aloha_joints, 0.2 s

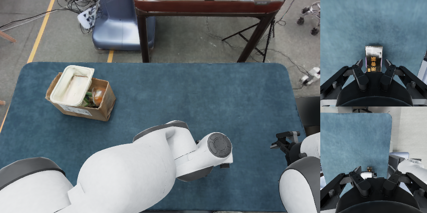R joints -6 -42 -11 -154 -8 112 32, 313 -358 321, 1 -1 -100, -100 -3 -1, 85. L joints -29 32 -20 -122 22 151 -24, 355 -190 30, 0 0 -100, -100 -5 0, 72. Camera 248 -31 867, 39 0 -92, 2 -100 0
[-0.514, 0.551, -0.351, -2.137, 0.379, 2.627, -0.413, 0.84, -0.112, -0.737, -0.195, -2.681, -0.147, 1.962, 0.553, 1.00]

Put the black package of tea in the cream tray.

[-0.515, 0.548, -0.350, -2.139, 0.379, 2.626, -0.415, 0.80, -0.112, -0.737, -0.195, -2.681, -0.147, 1.962, 0.553, 1.00]
